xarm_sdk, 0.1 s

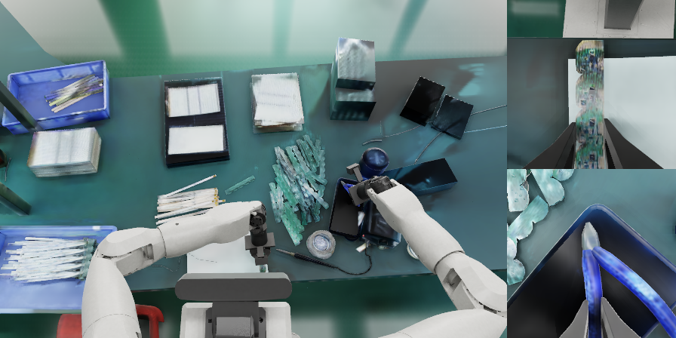R 618 -411 64, 33 20 -92, 43 -90 -4, 10. L 388 -64 19, -48 -9 -87, -9 99 -6, 22. Camera 32 -32 1368, 47 0 -88, -1 -100 0
right.set_servo_cartesian([617.9, -411.0, 64.1, -177.4, -22.4, 24.5])
right.set_gripper_position(93)
left.set_servo_cartesian([388.3, -63.6, 18.6, -176.4, -28.9, -176.7])
left.set_gripper_position(207)

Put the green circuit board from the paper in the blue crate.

right.set_servo_cartesian([618.0, -410.9, 68.3, -177.4, -22.4, 24.5])
right.set_gripper_position(14)
left.set_servo_cartesian([388.3, -62.4, 24.3, -176.1, -28.9, -176.4])
left.set_gripper_position(149)
